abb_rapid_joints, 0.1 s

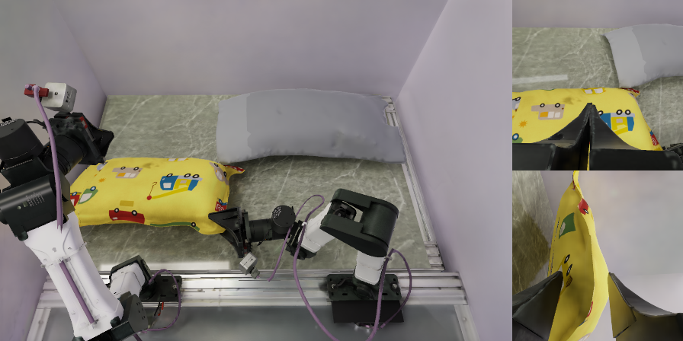R joints 63 105 26 82 -34 -85, 137 107 170, -13 99 4, 7 -4 100, 49. L joints 27 54 90 -58 39 5, 233 308 428, 93 -23 -30, -18 -97 17, 0. Camera -175 6 965, 51 -1 -86, -1 -100 1
T_ROB_R: MoveAbsJ [62.7,104.6,26.3,81.5,-34.5,-84.6], vmax, fine, tool0;
T_ROB_R: g_MoveTo 48.7;
T_ROB_L: MoveAbsJ [27.4,54.0,90.2,-58.5,38.9,4.7], vmax, fine, tool0;
T_ROB_L: g_MoveTo 0.0;

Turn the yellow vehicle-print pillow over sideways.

T_ROB_R: MoveAbsJ [63.8,107.7,25.2,79.6,-32.3,-91.8], vmax, fine, tool0;
T_ROB_R: g_MoveTo 7.1;
